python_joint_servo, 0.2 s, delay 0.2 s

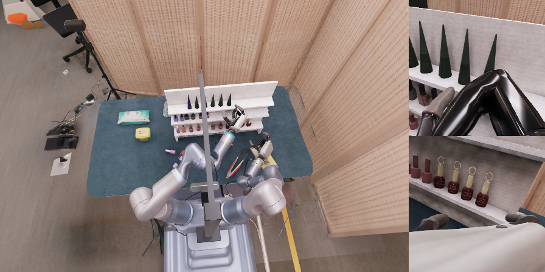R joints 33 -116 9 -57 -28 102 30, 442 -328 109, 89 45 -2, 44 -86 26, 83, tips -18 74 134, -30 146 143, -36 77 107, -45 70 82, -59 66 70. L joints -146 -104 22 -80 -19 77 106, 490 -141 358, 91 36 -20, 39 -91 11, 60, tips 1 83 128, 16 132 148, 21 79 91, 37 76 80, 50 77 62. Camera -143 14 1289, 46 -1 -89, -4 -100 0
right.servo_j([0.579, -2.026, 0.153, -0.999, -0.487, 1.777, 0.516])
right.gripper.move(0.083)
right.move_thumb(-0.018, 0.074, 0.134)
right.move_index(-0.030, 0.146, 0.143)
right.move_middle(-0.036, 0.077, 0.107)
right.move_ring(-0.045, 0.070, 0.082)
right.move_little(-0.059, 0.066, 0.070)
left.servo_j([-2.551, -1.810, 0.384, -1.396, -0.330, 1.352, 1.847])
left.gripper.move(0.060)
left.move_thumb(0.001, 0.083, 0.128)
left.move_index(0.016, 0.132, 0.148)
left.move_middle(0.021, 0.079, 0.091)
left.move_ring(0.037, 0.076, 0.080)
left.move_little(0.050, 0.077, 0.062)

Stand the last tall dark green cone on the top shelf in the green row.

right.gripper.move(0.098)
right.move_thumb(-0.019, 0.071, 0.136)
right.move_index(-0.030, 0.150, 0.142)
right.move_little(-0.059, 0.066, 0.069)
left.servo_j([-2.412, -1.897, 0.267, -1.627, -0.362, 1.876, 1.473])
left.gripper.move(0.098)
left.move_thumb(0.002, 0.071, 0.137)
left.move_index(0.013, 0.148, 0.148)
